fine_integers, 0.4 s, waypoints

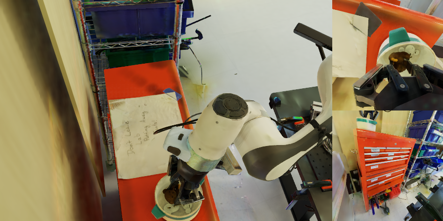R 808 237 366, 32 10 -94, -29 96 0, 36. Camera 877 632 1296, -7 -58 -81, -99 11 0
80821,23678,36609,-4170,27705,754,3648

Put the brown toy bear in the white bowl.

80801,23674,36593,-4169,27723,733,4992
